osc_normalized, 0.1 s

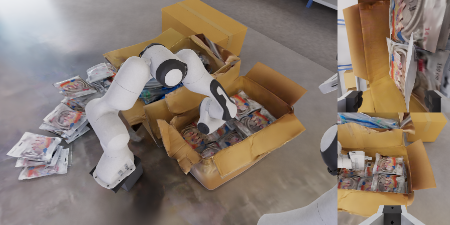R 618 -305 614, 17 44 -88, 93 -37 0, 0. L 564 32 272, 93 -15 -35, -33 13 -93, 75. Camera -297 -109 1257, 52 34 -78, 54 -84 0

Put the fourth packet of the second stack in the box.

[0.000, 0.000, 0.000, 0.000, 0.000, 0.000, 1.00, -0.022, 0.032, 0.127, -0.050, 0.017, 0.007, -1.00]
